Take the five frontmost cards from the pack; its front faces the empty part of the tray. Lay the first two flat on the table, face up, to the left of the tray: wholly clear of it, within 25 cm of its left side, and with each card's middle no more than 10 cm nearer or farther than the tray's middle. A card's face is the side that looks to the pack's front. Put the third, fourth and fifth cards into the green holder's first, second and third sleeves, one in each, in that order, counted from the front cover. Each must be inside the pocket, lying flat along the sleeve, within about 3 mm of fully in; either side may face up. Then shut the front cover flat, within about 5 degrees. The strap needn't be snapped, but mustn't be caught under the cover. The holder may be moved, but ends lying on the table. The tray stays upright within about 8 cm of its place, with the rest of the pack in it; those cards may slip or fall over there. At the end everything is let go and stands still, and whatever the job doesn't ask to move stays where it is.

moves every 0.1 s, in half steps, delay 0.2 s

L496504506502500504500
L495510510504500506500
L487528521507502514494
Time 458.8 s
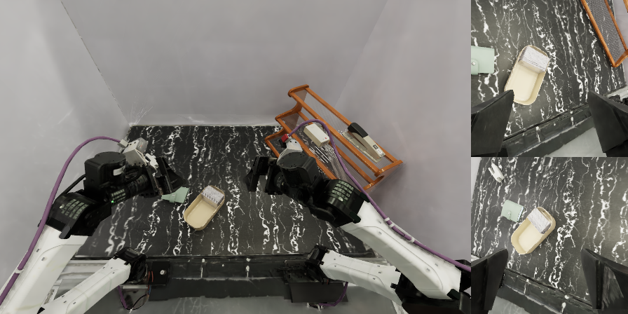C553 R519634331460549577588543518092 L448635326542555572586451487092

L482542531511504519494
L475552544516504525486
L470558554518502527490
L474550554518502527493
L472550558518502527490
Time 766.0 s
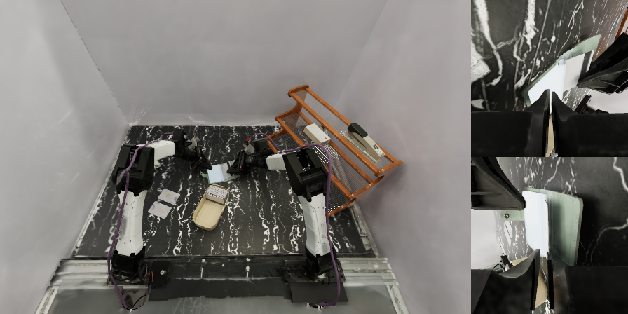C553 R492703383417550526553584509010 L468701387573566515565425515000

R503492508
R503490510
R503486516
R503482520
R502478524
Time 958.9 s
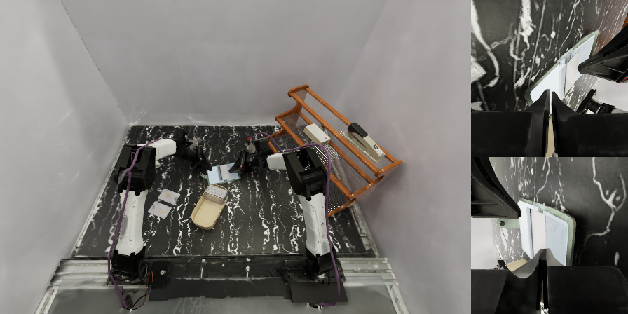C553 R494704386419551529555583508000 L468702386574567510566425510000

R502506500
R502506500
R502506500
R502506500
R502506500
R502506500
R502506500
R502506498
R500506498
R496506496
R494508496
R492508497
R488508495
R485508493
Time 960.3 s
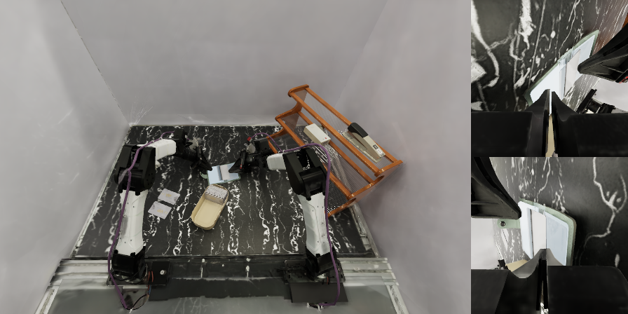C553 R494705386418550529554584509000 L468702386574567510566425510000

R481508493
R479508491
R481508493
R483506493
R483506493
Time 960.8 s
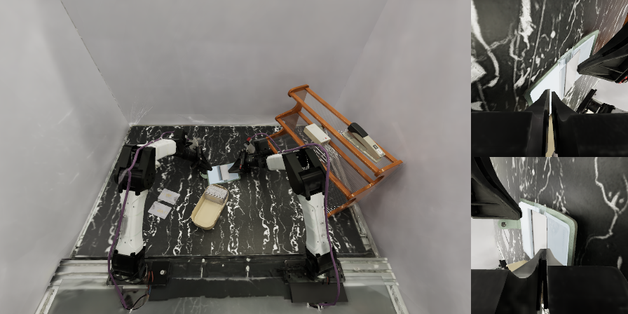C553 R493705386418550529554584508000 L468702386574567510566425510000

R483506493
R483506493
R483506493
R485506493
R489506493
R493506492
R494506494
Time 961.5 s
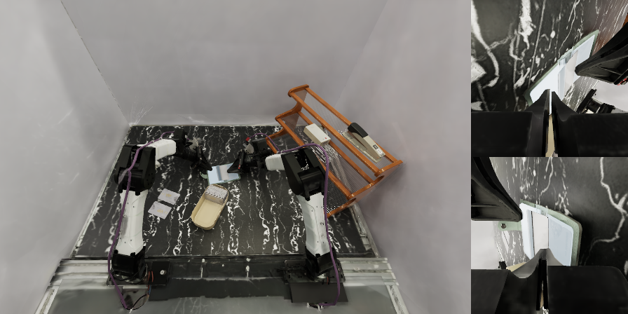C553 R492705386419550530554584508000 L468702386574567510566425510000

R496506494
R496506494
R496506494
R496506494
R496506494
R496506494
R496506494
R496506494
R493506492
R489506493
R485506491
R483504491
R479504491
R479504489
R488506495
R494506498
R500506500
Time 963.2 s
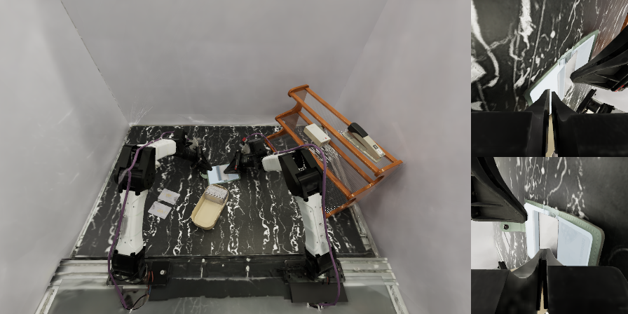C553 R488704384418550529554583510000 L468702386574567510566425510000

R502506500
R504506500
R506506500
R506506500
R506506500
R506506500
R506506500
R506506500
R504506500
R506504500
R504504500
R504504500
R504500500 L500496500498500502500
R506496500 L500488498
R504490500 L500482498
R504484500498500500500 L502474498
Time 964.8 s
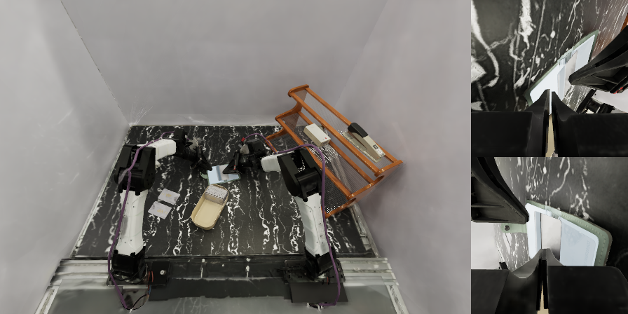C553 R487704384418550529554584509000 L468702386574567510566425510000

R504478500 L502468502
R504472500 L504462504
R508472501498498500500 L515460509502498500500
R514470501 L525460514
R522470504 L537460517506498496500
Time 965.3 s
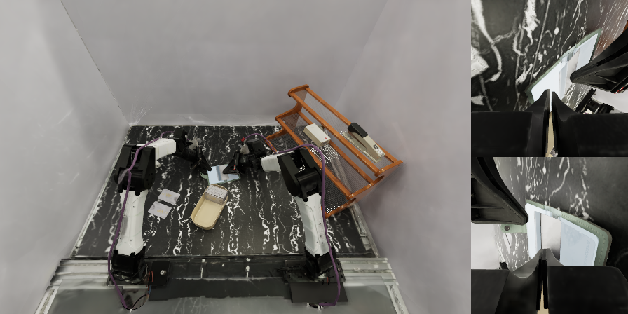C553 R487704384418550528554584508000 L467702385572569509568427512000

R530470506 L547460519506498494500
R526470502502496502500 L545460517505500492500
R532468506504496502500 L545462519507500489500
R535468510506496502500 L541464519507500489500
R535466512506496502500 L537464519507500489500
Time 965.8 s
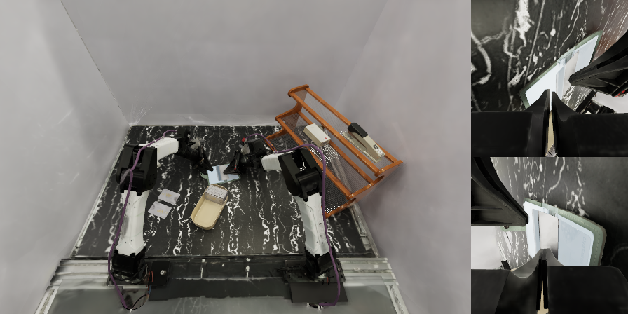C553 R488705384418551527555584506000 L469702385570571508570430513000

R535466514508498501500 L535468520507500489500
R535466516508500501500 L533474518509502489500
R533466516510500501500 L531476518507502489500
R531470518510500501500 L529476516507500489500
R531474518510500501500 L529476516507500489500
